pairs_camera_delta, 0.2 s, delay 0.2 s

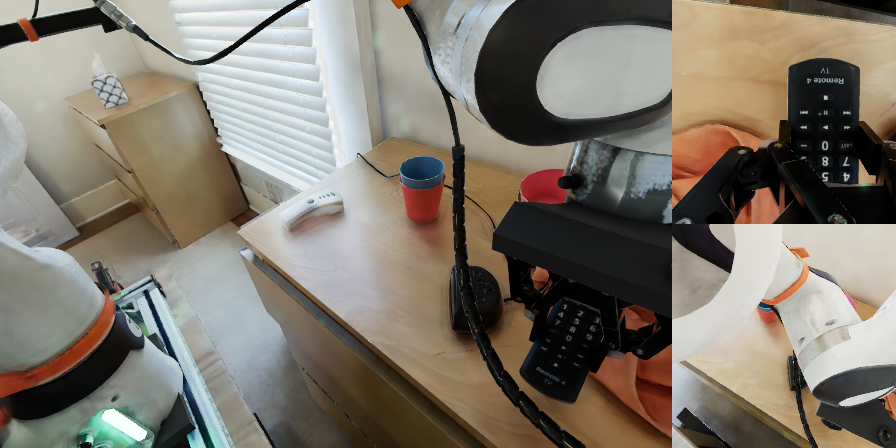R 230 120 368, 6 84 53, -72 -33 61, 50. Camera 441, -18 -77 -61

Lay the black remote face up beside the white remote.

position x=-22 y=-3 z=-8 rotation rx=-1.3 ry=+0.0 rz=+1.6 grip=-40
